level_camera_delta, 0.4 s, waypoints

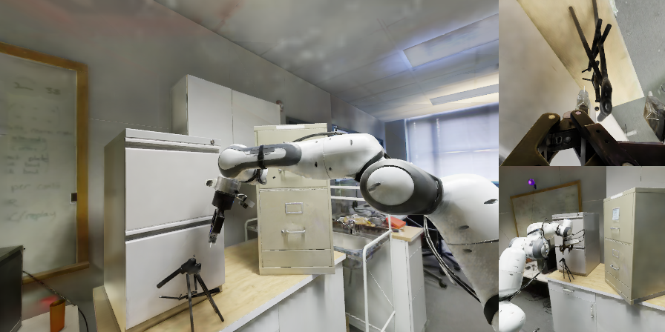R -141 219 714, -32 94 -7, 22 0 -98, 53. Camera 682, 0 -5 100, 100 4 0

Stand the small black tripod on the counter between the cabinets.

R438571482498501511500
